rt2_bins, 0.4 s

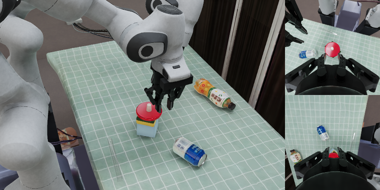R 412 -180 225, 0 0 -100, -100 -4 0, 30. L 450 -48 215, -39 -13 -91, -31 95 -1, 44. Camera 77 -880 901, 27 73 -63, 94 -35 0

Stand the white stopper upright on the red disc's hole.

1 128 128 128 128 128 128 166 128 128 128 128 128 128 123
